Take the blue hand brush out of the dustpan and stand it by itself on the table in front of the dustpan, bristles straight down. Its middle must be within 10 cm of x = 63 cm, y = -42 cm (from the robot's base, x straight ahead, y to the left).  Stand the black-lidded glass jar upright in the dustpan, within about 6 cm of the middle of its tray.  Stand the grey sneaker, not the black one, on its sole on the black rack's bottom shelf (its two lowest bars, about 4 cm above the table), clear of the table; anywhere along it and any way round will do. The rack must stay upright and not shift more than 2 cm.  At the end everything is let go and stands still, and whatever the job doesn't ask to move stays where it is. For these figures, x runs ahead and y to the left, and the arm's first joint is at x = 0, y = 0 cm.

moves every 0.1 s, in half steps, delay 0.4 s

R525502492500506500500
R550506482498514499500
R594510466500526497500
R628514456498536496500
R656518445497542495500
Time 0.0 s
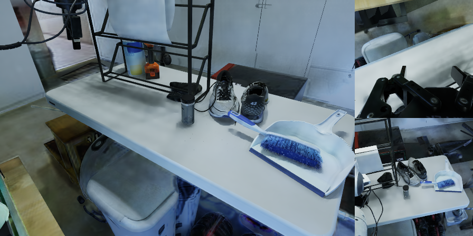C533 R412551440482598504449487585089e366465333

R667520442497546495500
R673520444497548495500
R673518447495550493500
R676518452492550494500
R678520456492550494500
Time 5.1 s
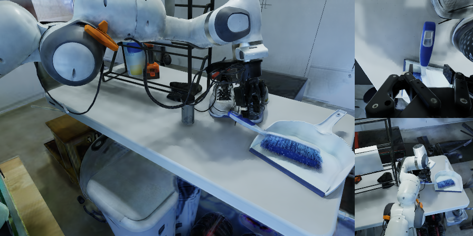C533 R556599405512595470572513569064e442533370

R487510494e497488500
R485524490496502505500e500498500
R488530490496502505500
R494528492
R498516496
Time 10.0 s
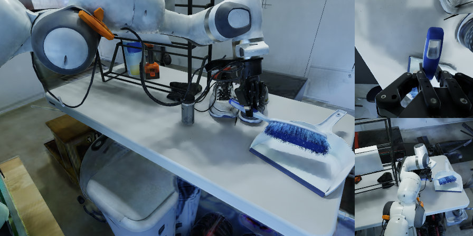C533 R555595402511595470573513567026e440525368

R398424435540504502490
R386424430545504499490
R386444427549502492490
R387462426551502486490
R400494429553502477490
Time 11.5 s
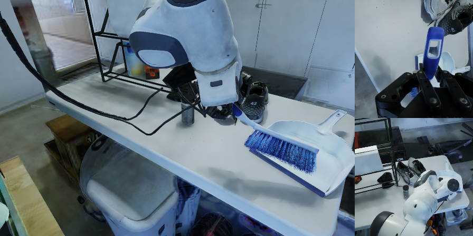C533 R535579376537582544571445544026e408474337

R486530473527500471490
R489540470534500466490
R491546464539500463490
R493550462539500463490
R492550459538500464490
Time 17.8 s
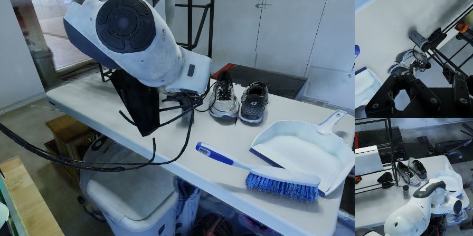C533 R500568388517565574447443562063e386466337

R516546571466444456500
R517534554473454464506
R518526541479462469500
R516512521487474478500
R513502506492482485500
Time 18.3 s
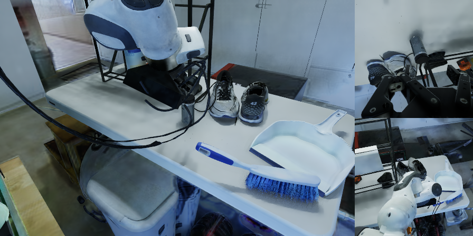C533 R498576407515579559414480547078e390467340

R511496493495486490500
R509492489496488492500
R507492488495490493500
R506492490497490495500
R506492490497492495500
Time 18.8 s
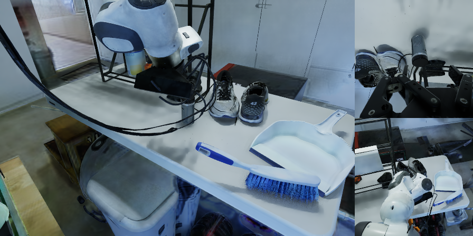C533 R500581415516583554406495535081e396469342

R503494490
R499496492
R495498496
R493498499
R493498502
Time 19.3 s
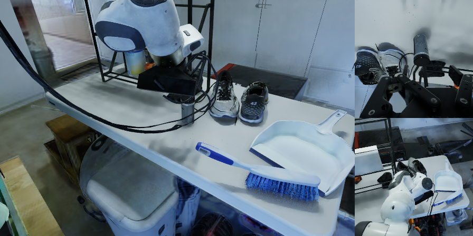C533 R501580414517583553405499531081e396469342

R494498500
R494498500
R496496499
R498496499
R498496499
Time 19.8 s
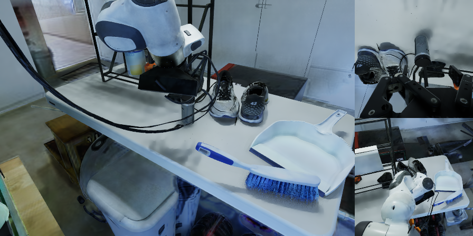C533 R501580414516583553405500530081e396469342

hold
hold
hold
hold
hold
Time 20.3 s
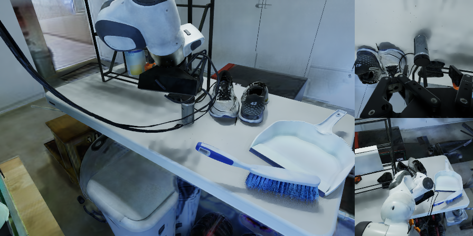C533 R501580414516583553405499530081e396469342

R502522510
R508542522
R514568536500504500500
R521586549
R528592557
R532588561
R535580558
R536572557
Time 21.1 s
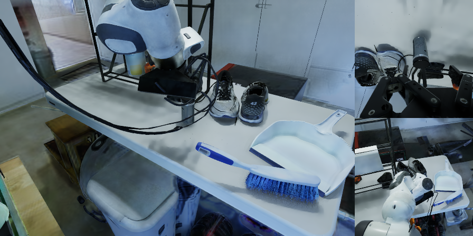C533 R500583415515583553405499530081e398470342

R536568554
R533566554
R530558549
R528552544
R524538533
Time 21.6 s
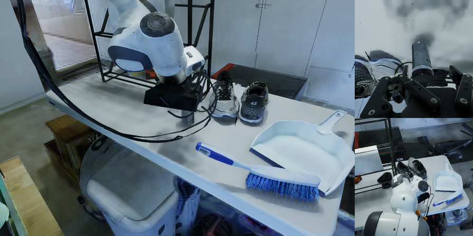C533 R502597422515584553405498531081e410476344

R522526524
R518514515501502496460
R517508511501502496460
R515506510500502494460
R514508509501502496460
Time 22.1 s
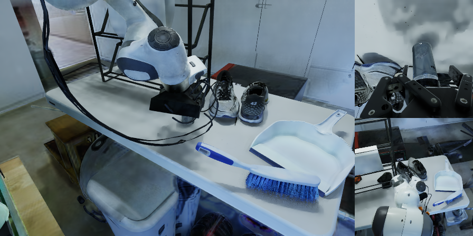C533 R504604428515584553405497531081e418481346

R511508509501502496460
R511510509501502496460
R511510509501502496460
R509510508501502496460
R508510506500500497460
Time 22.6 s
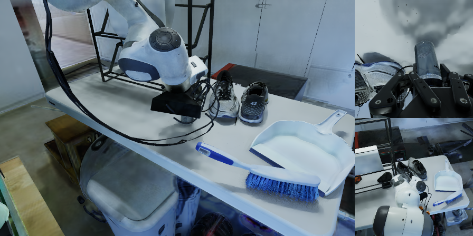C533 R505604428515583553405497531049e419482346

R505510504
R502510501
R500510500
R498510499
R498510499
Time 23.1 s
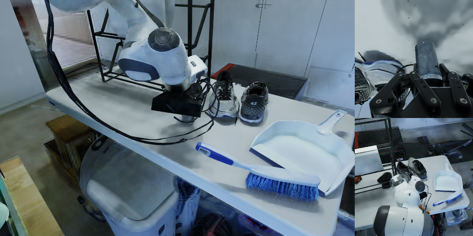C533 R506604429517583553405499532047e419482346

R497510497
R497480497500500500490
R497452497499502502490
R510434488499504502490
R521420478499506502490
R546422452500512503490
R565432432499516504490
R591442407499520504490
R611448393500522506490
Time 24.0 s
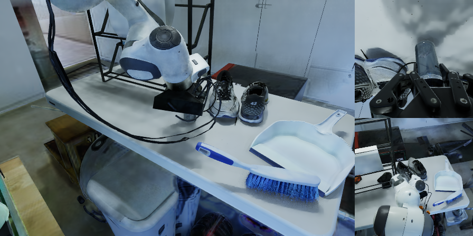C533 R508602429518583553406500533047e419482346

R624450387500524506490
R631452388500526506490
R636460395502528507490
R639468400503528505490
R647482409503532505490
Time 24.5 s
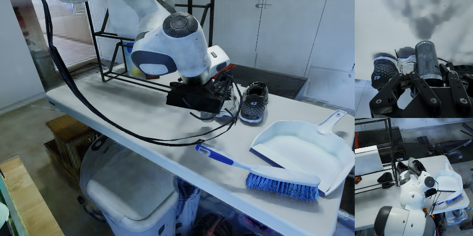C533 R525594415525583550410502543047e419481343

R653496414503534505490
R657514426503538505490
R660528434503540505490
R652534450502538504490
R642534462502536504490
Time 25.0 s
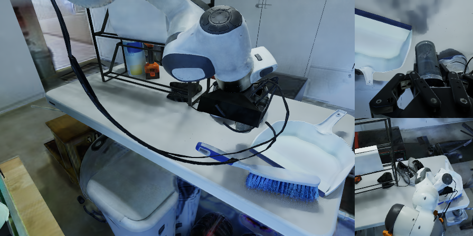C533 R550590393535583544420502559047e426487339

R619528477502528504490
R598522486502524501490
R568516494502516501490
R544512500502510501490
R526508503
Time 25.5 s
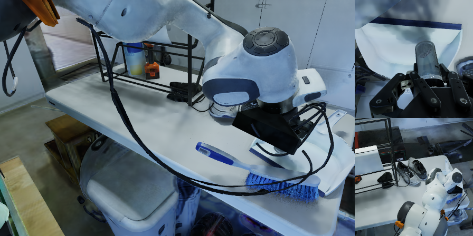C533 R575599378543583535436501577047e439503340

R514512502
R500500500500500500490
hold
hold
hold
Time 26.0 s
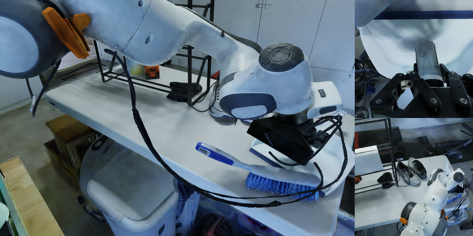C533 R585604376547582533442500581047e445514342

R497500500500500500531
R497498500500500500531
R496496499500500500531
R497490497500500500524
R485460490500500500515
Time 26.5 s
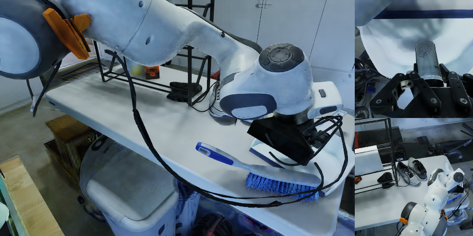C533 R585604376547582533442500582047e445514342

R471432481500500500505
R451402477500498500500
R431380476502494501500
R415380507500486503500
R404390537498478506500
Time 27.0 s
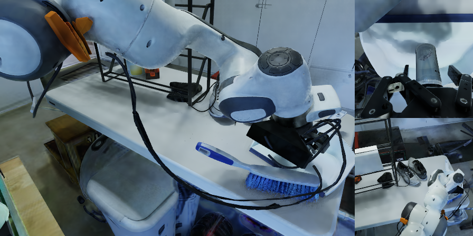C533 R585605376547582533442501582079e445514341

R391408589495464509500
R386420623494452510500
R383432648494444508500
R384440656493442505500
R389458660498440499500
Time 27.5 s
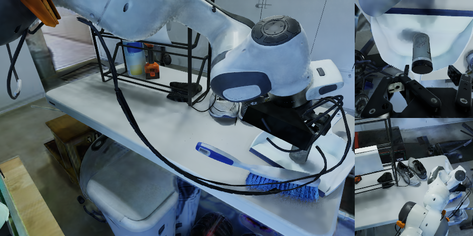C533 R578590376547581535437502578078e439502339

R392472660503438497500
R400490656509438492507
R407502651516440490507
R422508636519446490508
R437514622521452491500
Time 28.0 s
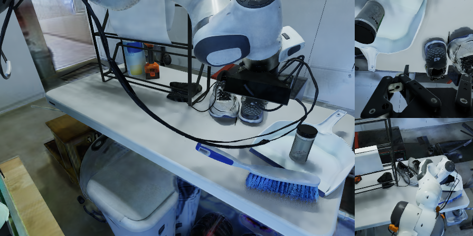C533 R561580407532582548415502552078e433495342

R454510595519464493500
R468504578516472493500
R486492551512482495500
R498484530510490498500
R503480515507496498500
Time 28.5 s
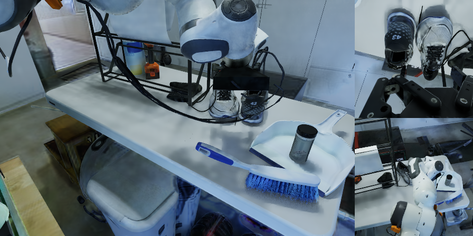C533 R546583434517576563402506520088e434496343

R502478510506498500500
R501478508
R499478510
R498482509
R496488505
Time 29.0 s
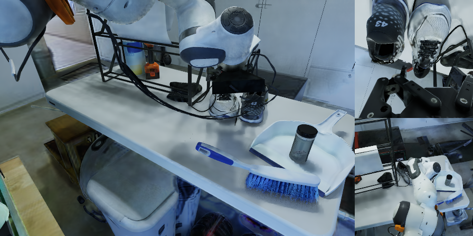C533 R543586441513572568401508511088e437500343

R496494502
R494498500
R496500499
R497500497
hold
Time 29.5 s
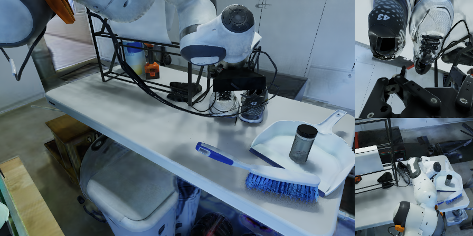C533 R543583442514571569401509511088e437500343

hold
hold
hold
hold
hold
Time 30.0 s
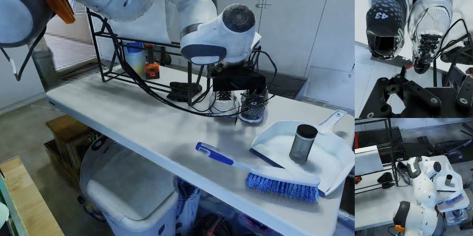C533 R543583442513571570401508510088e437500343

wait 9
R500522521500502503500
R502540544
R506564570
R515580591502504504500
R525588589503506503500
R531590581503506500500
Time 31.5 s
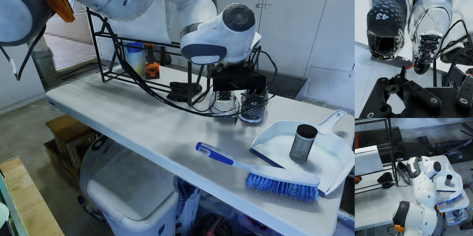C533 R542584443512571569401508510088e437500344

R536584567501506498500
R537578555501506496500
R535568545501506496500
R532560540501506496500
R523558538
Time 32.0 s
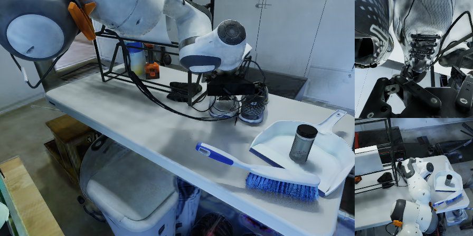C533 R539595456509572569400504509088e440509352

R517560535
R512552529
R510544522
R508534515
R509528511
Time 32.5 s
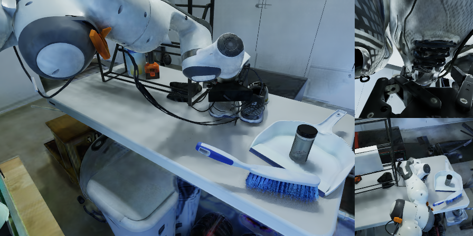C533 R542603463510571570401505509088e443518357

R509524508
R506516505
R503508503
hold
R500496497502500501460
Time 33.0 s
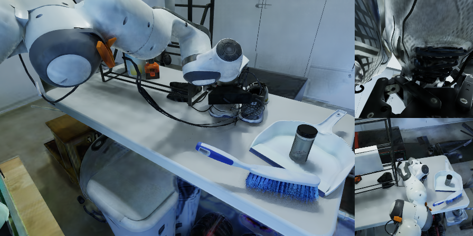C533 R543608466511571569401506510088e444522359

R500492494500500500460
R498492496500500500460
R498494496500498500460
R498494496500498500460
R498494496500498500460
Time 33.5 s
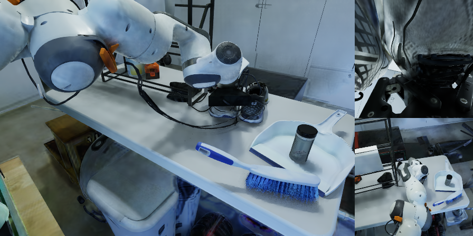C533 R544610466512571569401505512084e444525360

R498494496
R498494496
R498494496
R498496496
R498496496
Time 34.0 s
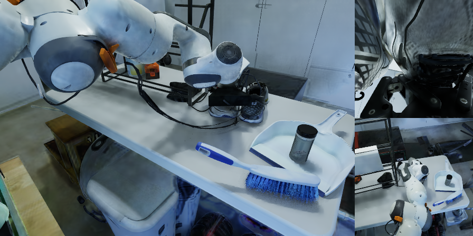C533 R544609466512571569401505512080e444525360

R498496496
R498496496
R498496496
R497496497
R497496497
R497496497
R497496497
R497496497
R498496499
R498496499
R498496499
R498496499
R498496499
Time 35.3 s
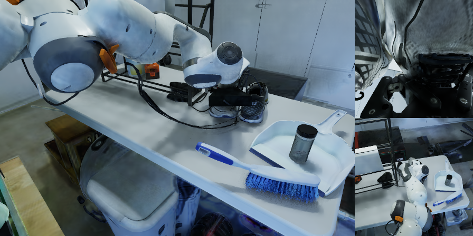C533 R544609466511571570401505511080e444525359

R498496499
R498496499
R500496500
R502496501
R502496501
R502496501
R502496501
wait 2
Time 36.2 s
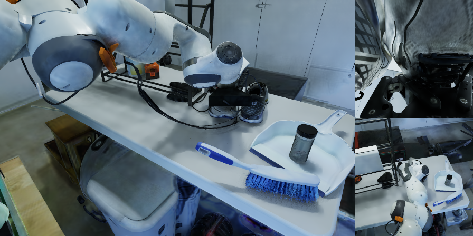C533 R543609466511571569401505511080e444524359

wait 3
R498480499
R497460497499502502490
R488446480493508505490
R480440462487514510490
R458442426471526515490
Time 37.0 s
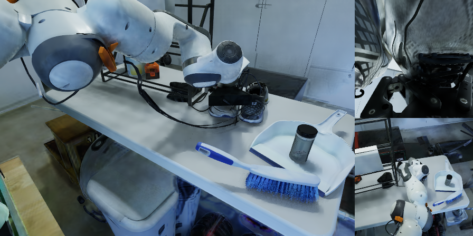C533 R543609466511571569401505511080e444523359

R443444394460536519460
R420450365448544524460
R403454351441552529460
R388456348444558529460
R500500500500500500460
